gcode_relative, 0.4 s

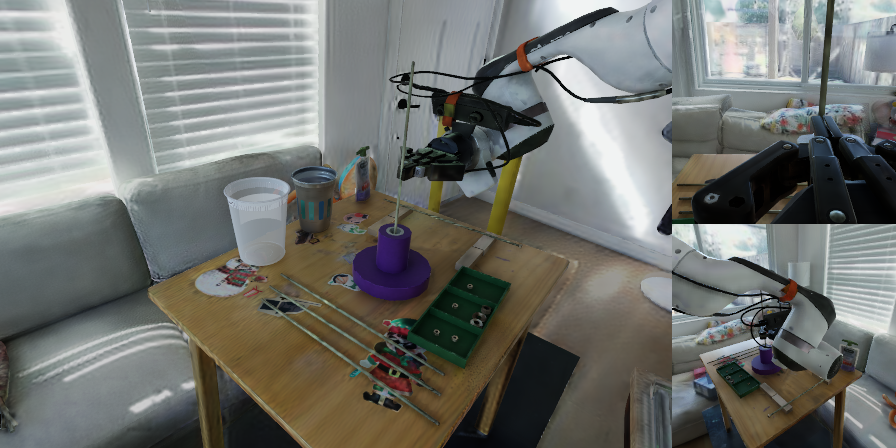R 560 -32 200, 25 97 4, 97 -25 2, 4. Camera 380 534 424, 41 -77 -48, -88 -48 2

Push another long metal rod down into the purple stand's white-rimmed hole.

G91 G1 X0.0 Y0.0 Z0.0 A0.0 B0.0 C0.0 S24.3
